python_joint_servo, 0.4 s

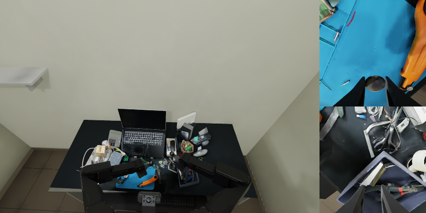R joints -63 46 86 -107 -69 -9 71, 399 -163 148, 11 14 -98, 80 -61 0, 22. L joints 54 -34 -90 96 60 8 -74, 368 122 48, -1 0 -100, -85 -52 1, 27. Camera -55 -61 1257, 69 5 -72, 5 -100 -2
right.servo_j([-1.104, 0.797, 1.496, -1.861, -1.210, -0.162, 1.241])
right.gripper.move(0.022)
left.servo_j([0.951, -0.589, -1.578, 1.683, 1.054, 0.145, -1.294])
left.gripper.move(0.027)

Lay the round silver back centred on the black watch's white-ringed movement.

left.servo_j([0.993, -0.868, -1.574, 1.737, 1.093, -0.046, -1.204])
left.gripper.move(0.021)
